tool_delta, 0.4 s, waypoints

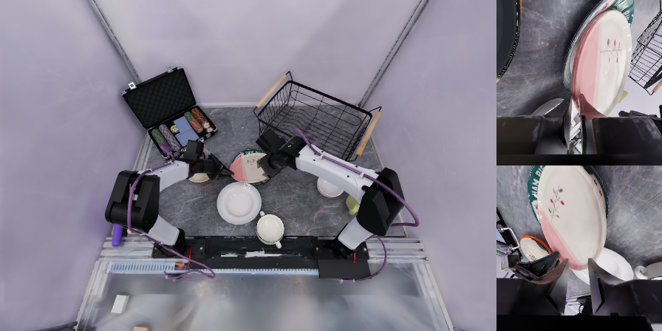R 39 711 385, -12 91 39, 56 39 -73, 28. L -101 787 408, 62 72 32, 56 -69 46, 9. Camera 851, -2 87 49, 100 3 0

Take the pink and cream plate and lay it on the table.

R504512448495499496501 L498507496500500498491
